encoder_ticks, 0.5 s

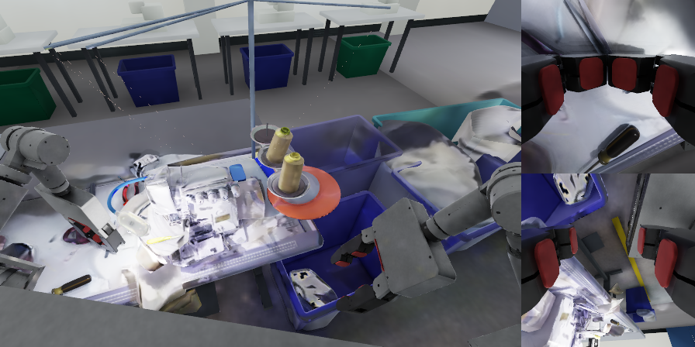R joints 136 -88 60 99 51 -119 -36, 432 -180 86, -2 37 -93, -100 -4 1, 106. L joints -113 -65 99 -95 -29 113 4, 486 575 -4, 0 0 -100, -31 -95 0, 1. Torso joints 578. Base. Head 8 45. Camera 134 7 774, 70 9 -71, 14 -99 1
3600,1042,2732,3171,2630,691,1637,106,766,1311,3174,971,1718,3331,2096,1,578,0,0,2048,2140,2559

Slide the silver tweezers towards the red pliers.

3600,1042,2732,3171,2630,691,1637,106,722,1318,3197,1049,1712,3295,2143,0,578,0,0,2048,2139,2559
